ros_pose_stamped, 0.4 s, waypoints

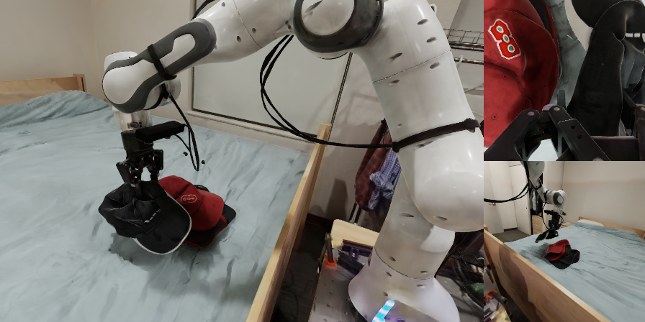R 633 61 184, -21 4 -98, 1 100 4, 53. Camera 163 505 573, 36 -83 -42, -89 -44 10
pose: {position: {x: 0.6331, y: 0.0610, z: 0.1845}, orientation: {x: -0.004, y: -0.994, z: -0.020, w: 0.103}}
gripper: {position: 0.0534}

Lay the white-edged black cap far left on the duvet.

pose: {position: {x: 0.6273, y: 0.0605, z: 0.1904}, orientation: {x: -0.018, y: -0.995, z: -0.012, w: 0.101}}
gripper: {position: 0.0139}
